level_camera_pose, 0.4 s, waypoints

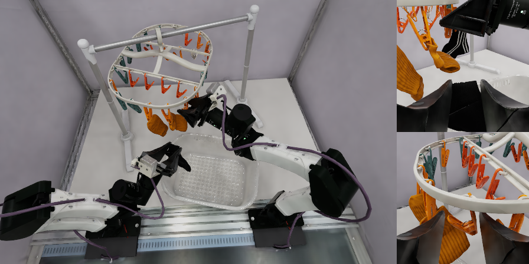R -58 546 481, -84 -23 49, 51 1 86, 43. L -103 615 358, 49 -36 80, 86 2 -52, 38. Camera 881, -2 83 56, 100 3 0
R486636370416477549551501586043 L474654339549464580586502448038

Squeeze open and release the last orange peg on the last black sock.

R486636371416476549551500586025 L483653349549465580586502449000
